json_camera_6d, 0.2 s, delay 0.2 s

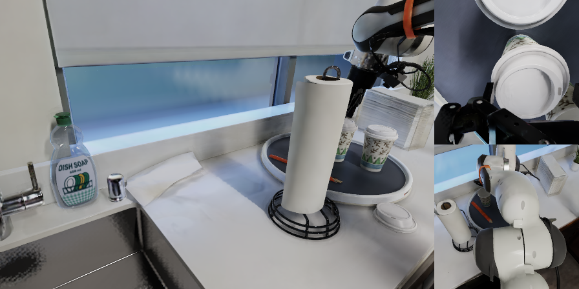R 397 -75 863, -15 86 48, -65 28 -71, 84. Camera 416, 5 -91 -41
{"arm": {"position": [0.397, -0.075, 0.863], "rotation": [0.747, 0.420, -0.515, -0.647, 0.280, -0.710], "gripper": 0.084}}

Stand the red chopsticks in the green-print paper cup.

{"arm": {"position": [0.384, -0.093, 0.833], "rotation": [0.732, 0.474, -0.490, -0.652, 0.279, -0.705], "gripper": 0.046}}
